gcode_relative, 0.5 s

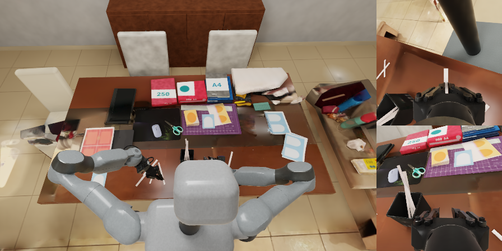R 457 -131 123, 65 22 -72, 9 -97 -22, 31. L 321 152 117, -18 -51 -84, -41 82 -41, 9. Camera -112 8 1414, 54 -2 -84, -3 -100 0

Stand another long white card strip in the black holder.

T1 G91 G1 X19.5 Y-61.5 Z-16.7 A-2.1 B10.6 C-4.9 S30.8
T2 G91 G1 X47.6 Y-73.3 Z78.0 A-11.4 B15.4 C24.7 S0.0
